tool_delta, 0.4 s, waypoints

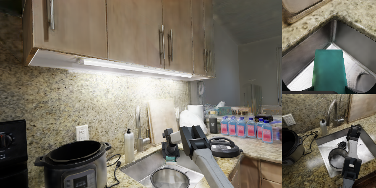R 188 460 970, 5 65 76, 100 -1 -5, 60. Camera 576, 0 -1 100, 100 4 0

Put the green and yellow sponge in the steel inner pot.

R517486395502483499496
